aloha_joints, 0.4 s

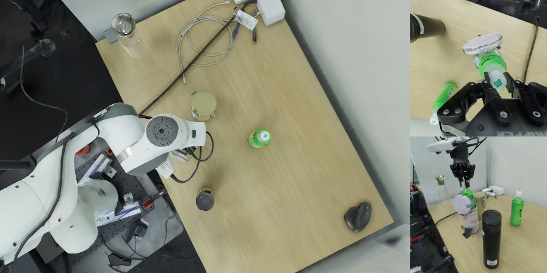R joints 0 -27 -1 -157 1 135 -12, 382 -11 274, 5 0 -100, -14 99 0, 32. Camera 399 -127 1361, 4 6 -100, 81 -58 0
[-0.009, -0.464, -0.025, -2.745, 0.012, 2.361, -0.207, 0.37]

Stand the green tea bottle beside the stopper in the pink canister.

[-0.011, -0.337, -0.023, -2.781, 0.005, 2.513, -0.203, 0.00]
